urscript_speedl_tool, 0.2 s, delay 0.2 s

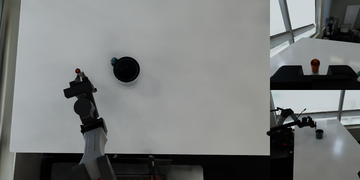R -209 838 208, -32 14 94, 95 0 33, 15. Camera 915, 1 98 17, 100 -1 0

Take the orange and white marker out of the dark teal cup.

speedl(in_tool([-0.013, 0.001, 0.005, 0.00, 0.01, 0.00]), a=5)
rq_move(221)
